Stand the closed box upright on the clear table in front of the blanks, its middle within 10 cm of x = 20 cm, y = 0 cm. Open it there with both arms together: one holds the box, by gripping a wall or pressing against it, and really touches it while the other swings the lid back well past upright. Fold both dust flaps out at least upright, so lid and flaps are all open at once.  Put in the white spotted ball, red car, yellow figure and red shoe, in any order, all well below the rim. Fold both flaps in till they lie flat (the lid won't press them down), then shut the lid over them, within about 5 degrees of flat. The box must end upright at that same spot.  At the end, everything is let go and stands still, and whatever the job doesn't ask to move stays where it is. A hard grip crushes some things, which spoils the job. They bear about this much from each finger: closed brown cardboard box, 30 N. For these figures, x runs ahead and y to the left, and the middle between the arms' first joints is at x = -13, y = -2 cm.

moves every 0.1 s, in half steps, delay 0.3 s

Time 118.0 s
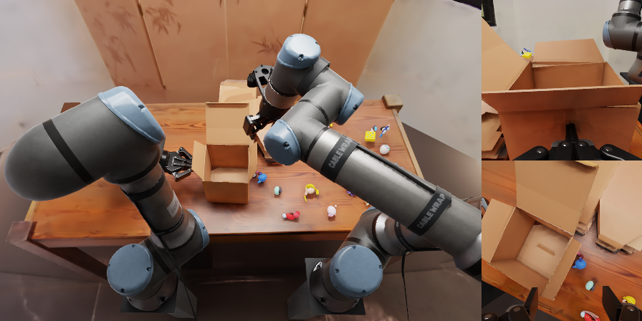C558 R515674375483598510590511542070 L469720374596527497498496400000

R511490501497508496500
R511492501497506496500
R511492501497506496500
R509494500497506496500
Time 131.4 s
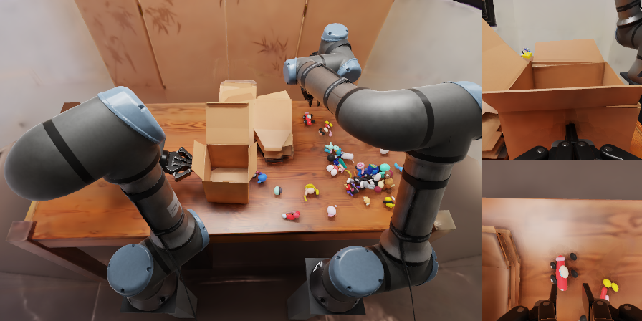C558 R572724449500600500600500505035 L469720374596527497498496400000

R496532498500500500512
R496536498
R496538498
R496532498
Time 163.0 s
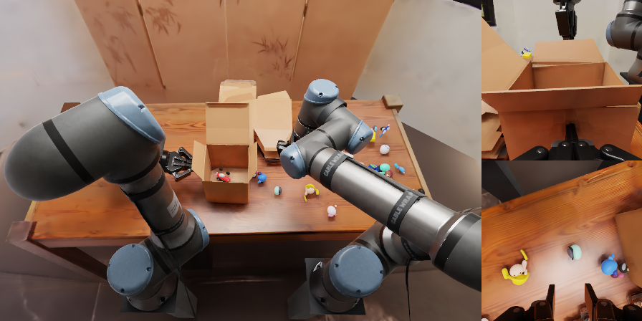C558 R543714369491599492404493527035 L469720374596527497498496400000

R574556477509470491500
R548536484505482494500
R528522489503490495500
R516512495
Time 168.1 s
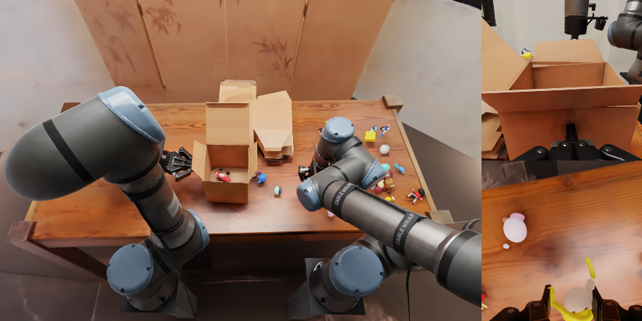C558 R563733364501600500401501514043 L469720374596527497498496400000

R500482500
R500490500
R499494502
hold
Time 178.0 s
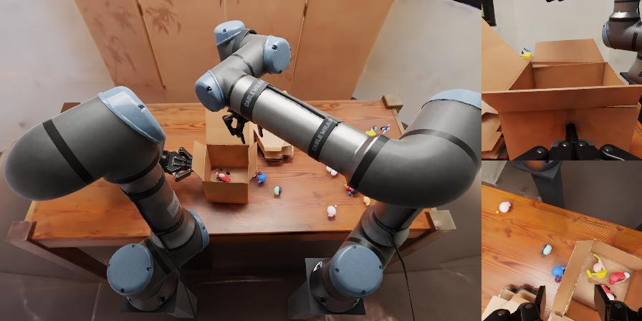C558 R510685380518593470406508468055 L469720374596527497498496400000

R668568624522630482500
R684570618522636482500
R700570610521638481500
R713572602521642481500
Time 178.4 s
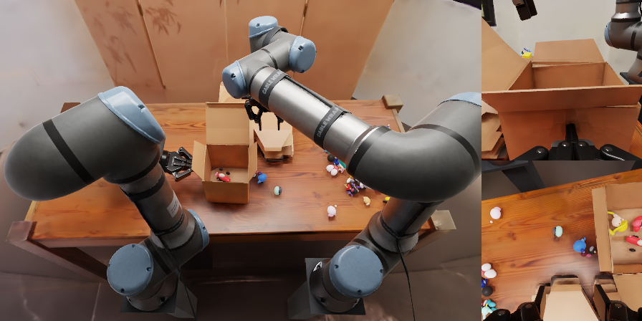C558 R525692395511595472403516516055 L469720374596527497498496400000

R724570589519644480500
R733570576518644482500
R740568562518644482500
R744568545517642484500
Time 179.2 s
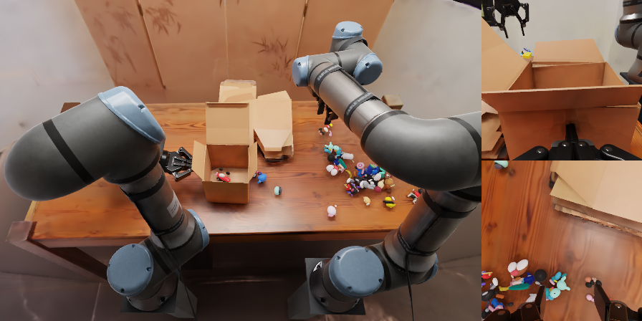C558 R577708418499599485481515597055 L469720374596527497498496400000

R713552478512620490500
R698548468512610490500
R680544464509602491500
R661538461508590493500
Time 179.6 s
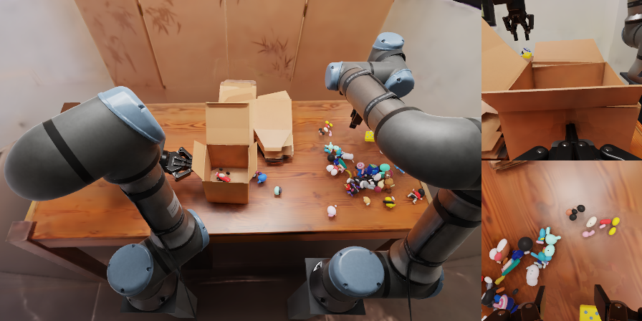C558 R605715419497600492537509593055 L469720374596527497498496400000

R639534461507580495500
R617528463506566496500
R592522468505552498500
R566516475504538497500
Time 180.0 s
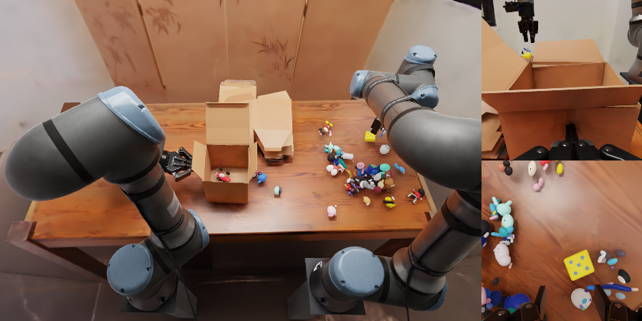C558 R628720415499600497573503569055 L469720374596527497498496400000

R540512482503524499500
R523508489501514498500
R510506494500508500500
R505506496
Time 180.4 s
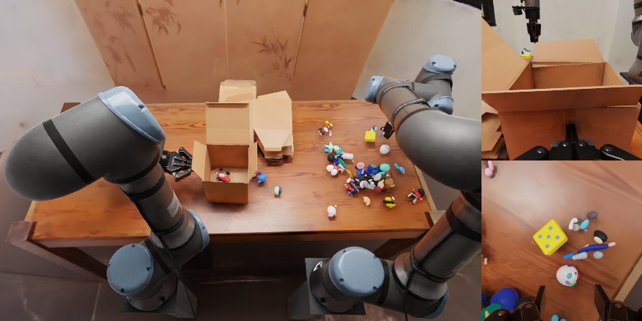C558 R640723411500600500587500550055 L469720374596527497498496400000

R502504496
R501504498
hold
hold
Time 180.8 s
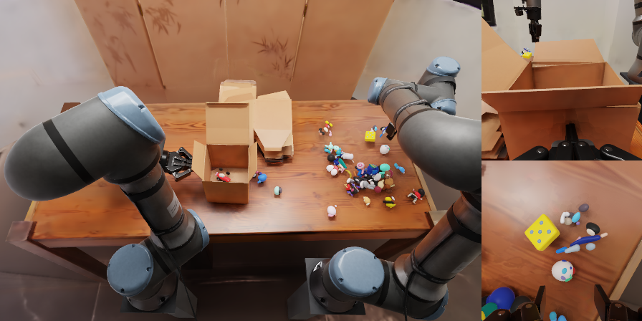C558 R642723410500600500589500546055 L469720374596527497498496400000

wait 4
R497512501507500504500
R496522500514502507500
R496528500519504507500
R496534498522504509500
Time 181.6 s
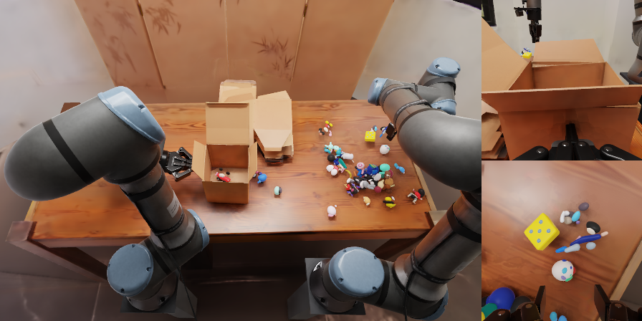C558 R642724410500600500589500545055 L469720374596527497498496400000

R496538498526506511500
R496534498524504510500
R496536500525504513500
R494540499525506513500
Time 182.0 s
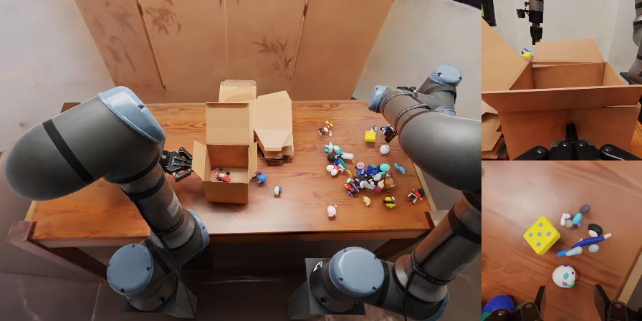C558 R641727410497600507590500544055 L469720374596527497498496400000

R494536499523504512500
R496540498518504509500
R498542499511502505500
R500544500505502503500
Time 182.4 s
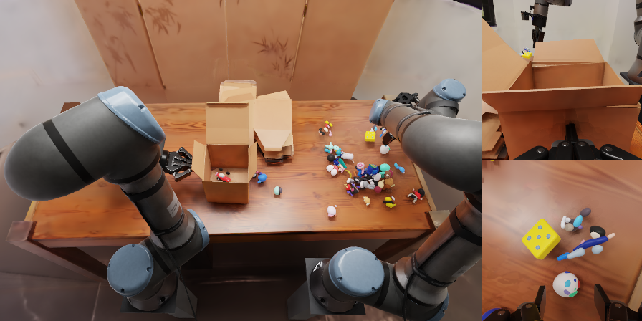C558 R641732410492598517591500542055 L469720374596527497498496400000

R500546500
R500546500
R500546500
R500542500
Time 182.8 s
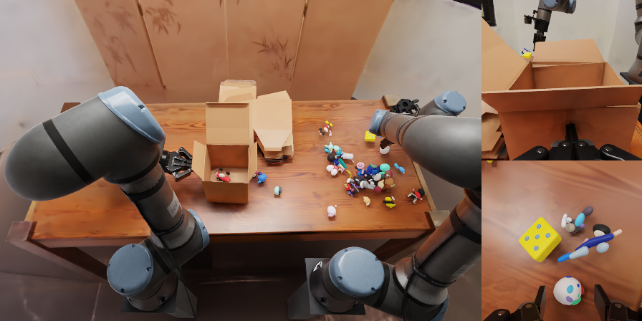C558 R640737410489597523591500541055 L469720374596527497498496400000

R500536500
R500526500500500500460
R500518500500500500460
R500510500500500500460
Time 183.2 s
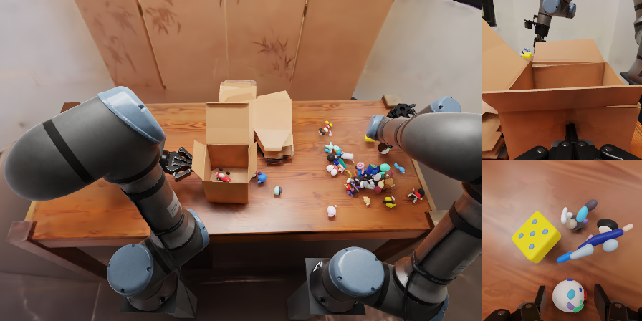C558 R640742410489597523591500541055 L469720374596527497498496400000

R500506500
R500502500500500500460
R501502498500500500468
R501502498500500500468
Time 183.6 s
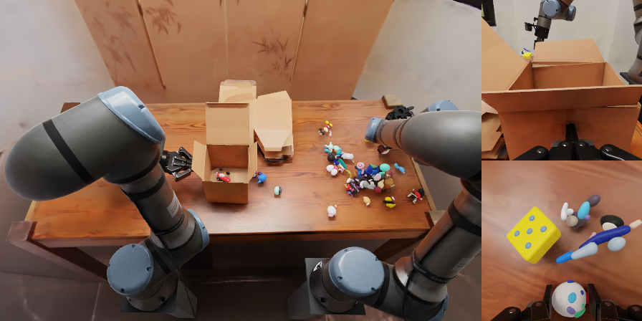C558 R640745410489597523591500541037 L469720374596527497498496400000

R501502498500500500468
R501490498
R501478498
R501466498
R500454500
R501458503
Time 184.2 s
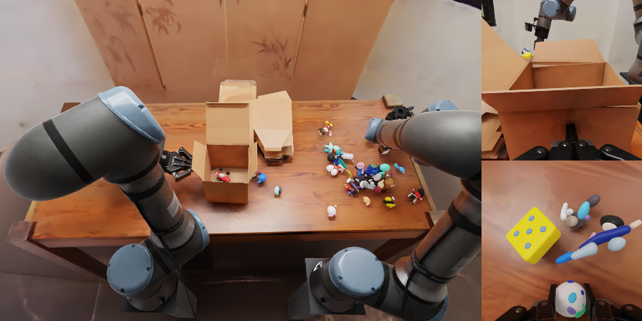C558 R640745410489597523591500541032 L469720374596527497498496400000

R501458503
R501456503
R501452503
R501448503
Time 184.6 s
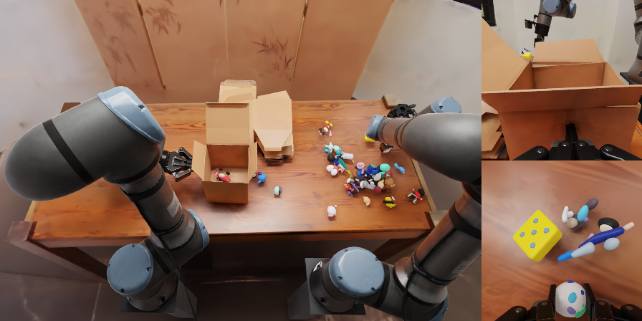C558 R640741410489597523591501541032 L469720374596527497498496400000

R501458503
R501458503
R501456503
R501452503
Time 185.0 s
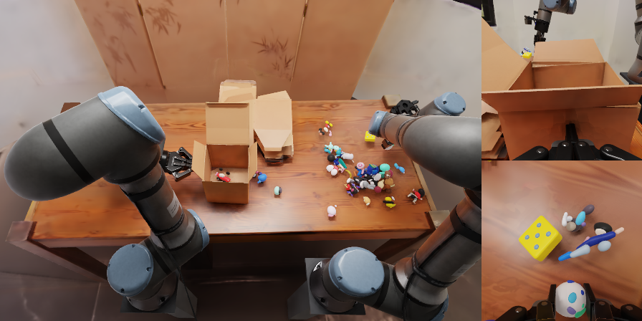C558 R640736410489597523591501541032 L469720374596527497498496400000

R501448503
R502458501
R502456501
R502456501
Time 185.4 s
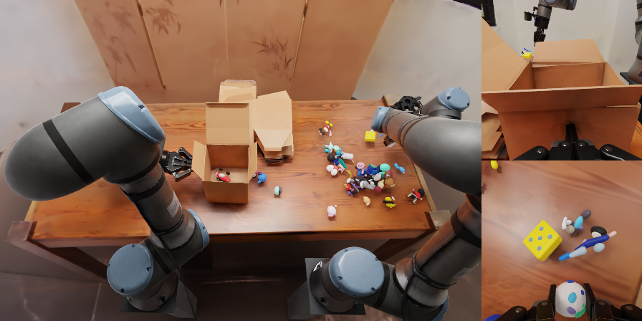C558 R640732410489597523591501541032 L469720374596527497498496400000

R501452503
R501448503
R501458503
R502456501
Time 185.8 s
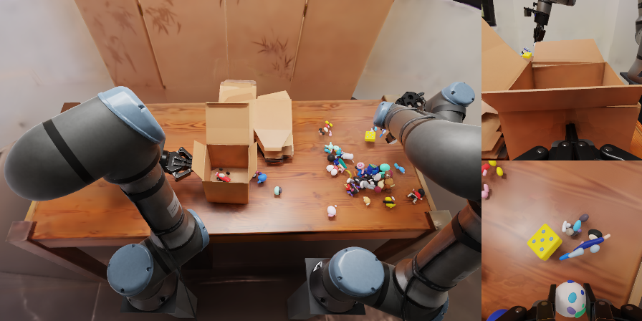C558 R640727410489597523591501541032 L469720374596527497498496400000

R502456501
R502452501
R502448501
R502458501
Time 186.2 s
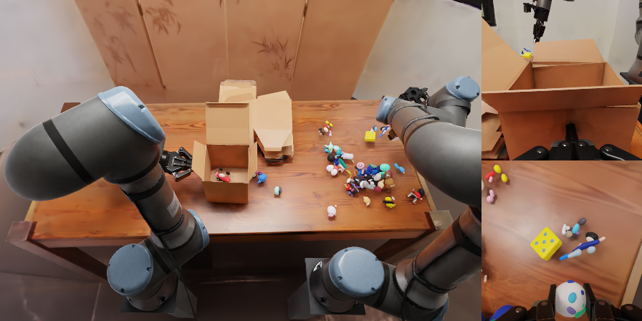C558 R640722410489597523591501541032 L469720374596527497498496400000

R500468500
R500480500
R500486500
R501490503
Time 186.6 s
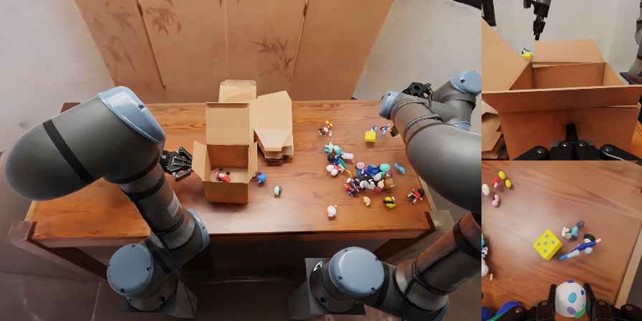C558 R640717410489597523591501541032 L469720374596527497498496400000

R501492503
R501494503
hold
hold
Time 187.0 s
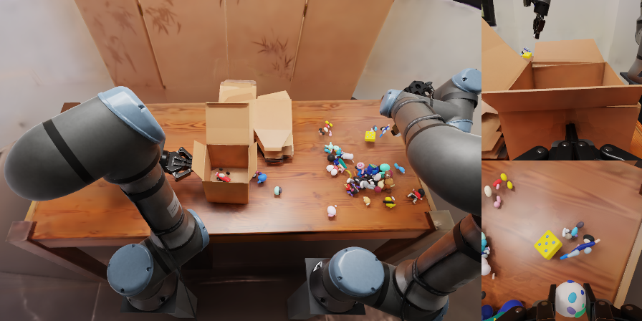C558 R640715410489597523591501541032 L469720374596527497498496400000

hold
hold
hold
R497502501
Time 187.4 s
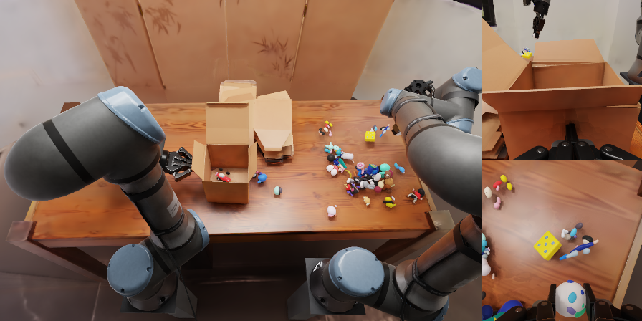C558 R640715410489597523591500541032 L469720374596527497498496400000

R492500503
R481498506497504501490
R468496511496506503490
R454494515494510504490
R438490520492514503490
R425488525491518504490
R412484527489522504490
R399482527487524503490
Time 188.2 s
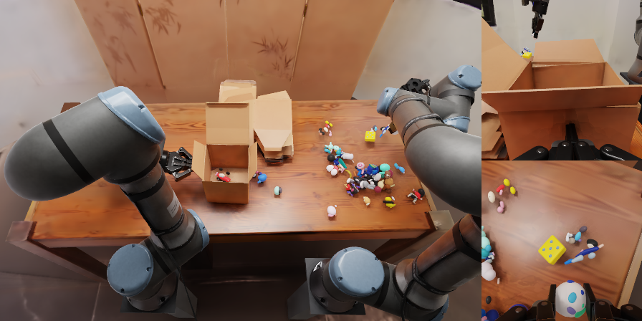C558 R637714411489597522592502539032 L469720374596527497498496400000

R387480528486526502490
R376478527486528502490
R366474526484532501490
R357472521484534501490
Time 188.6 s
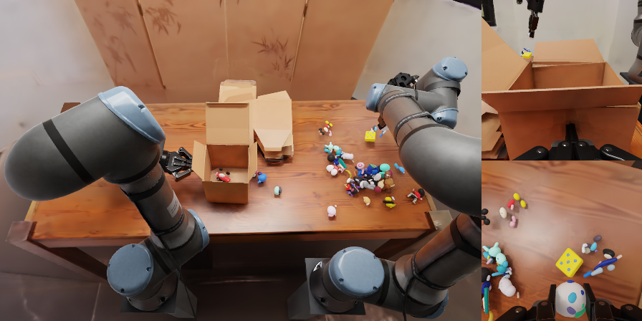C558 R627713414489598519595504531032 L469720374596527497498496400000

R348470517484536501490
R342468511483538498490
R336466504484538496490
R331466497485540495490
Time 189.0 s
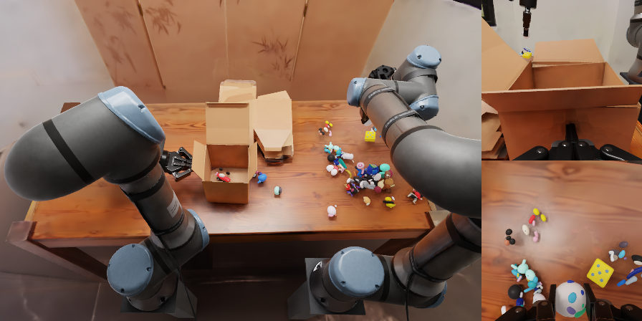C558 R611710418491599514598507518032 L469720374596527497498496400000

R328464489486542493490
R327462482488542492490
R327460475490544488490
R328458467493544487490
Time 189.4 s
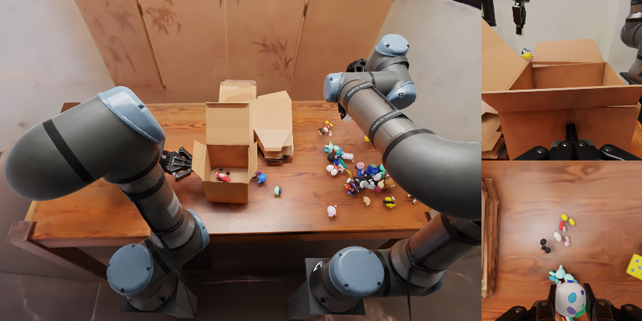C558 R591706419494599508600506502032 L469720374596527497498496400000

R329458460494544486490
R333458453496544487490
R338456447498544486490
R344456441500542487490
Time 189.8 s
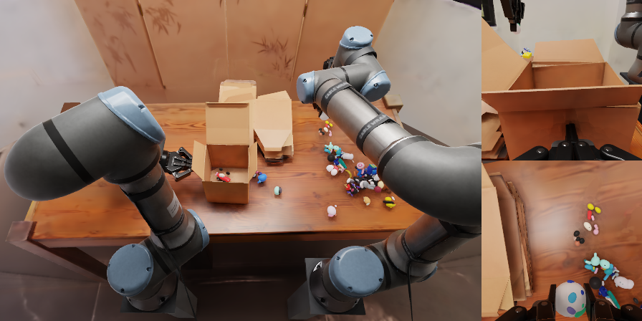C558 R570701416499600504599502484032 L469720374596527497498496400000

R351456436503542486490
R358456430505542485490
R366456428507540486490
R374456425507540486490
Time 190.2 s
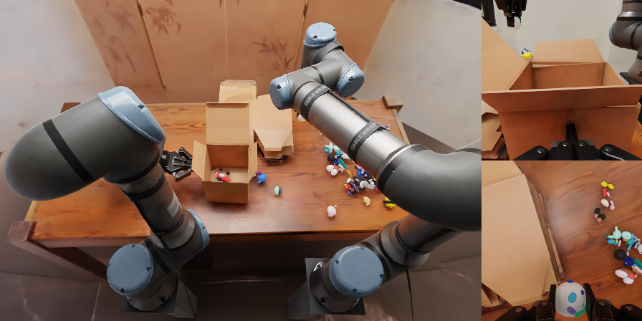C558 R550696410506600502594495466032 L469720374596527497498496400000

R382458422509538487490
R391458422511536488490
R399460424513534488490
R407462426514532489490
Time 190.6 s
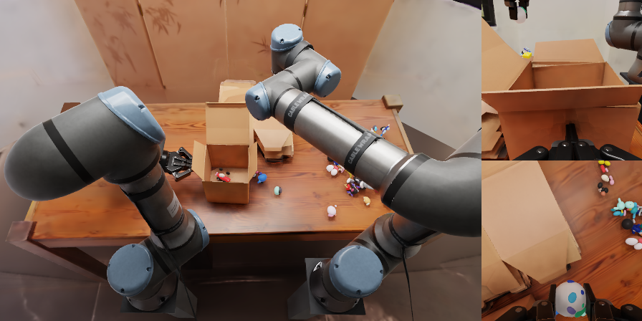C558 R534691402512599503587491451032 L469720374596527497498496400000

R416464428515530492490
R425466431515528492490
R434468435514526494490
R442472441513524496490
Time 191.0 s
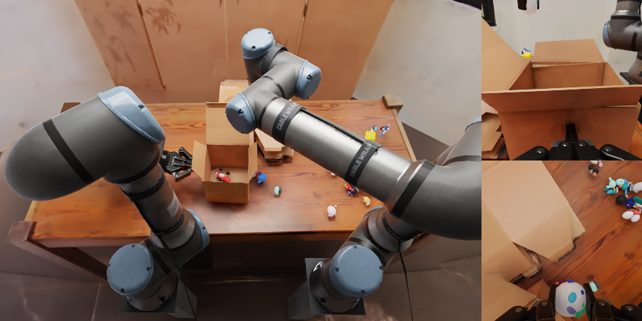C558 R521686392518598506578489438032 L469720374596527497498496400000

R450474448513520497490
R458478454511518496490
R465482462510514498490
R473484469508512497490
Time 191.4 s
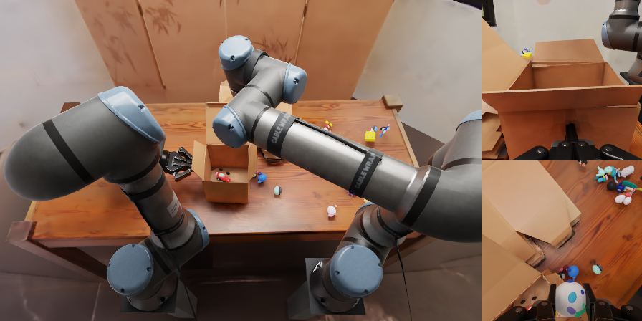C558 R512682384521597509570491430032 L469720374596527497498496400000

R482488478505508498490
R489492486503506499490
R495496493
R497498496
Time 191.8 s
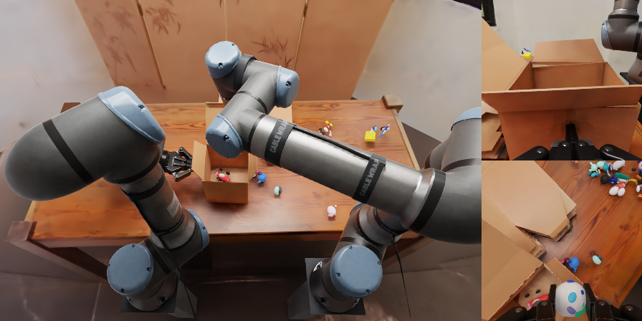C558 R508680380523597512566494425032 L469720374596527497498496400000

hold
hold
hold
R492514503
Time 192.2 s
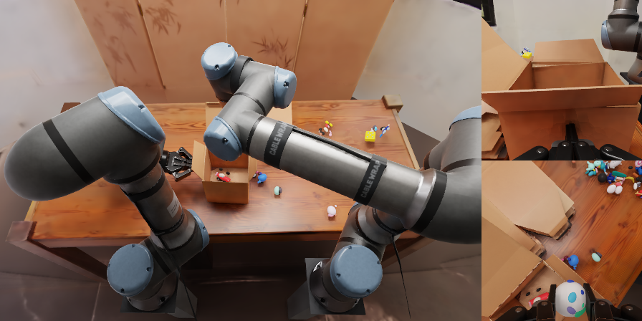C558 R507679378524596513564494424032 L469720374596527497498496400000

R476550508
R455602513
R435664517
R426716514
R428752508
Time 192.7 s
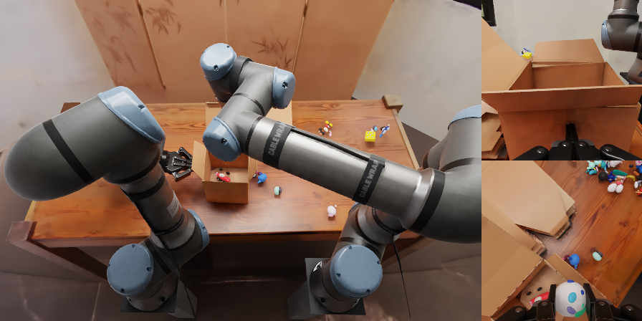C558 R506681379523596513564494423032 L469720374596527497498496400000

R447702502
R462706496
R475696487
R486686484
